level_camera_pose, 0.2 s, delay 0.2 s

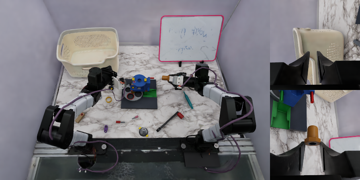R 213 804 532, -87 35 36, 4 -67 74, 36. L -135 763 569, 48 32 82, 2 93 -38, 20. Camera 940, 1 87 49, 100 -1 0
R553701383413535536504433574036 L466691392548532582502593462020

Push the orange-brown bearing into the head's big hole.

R548700378407525528503430571000 L479692390564536568490592461019
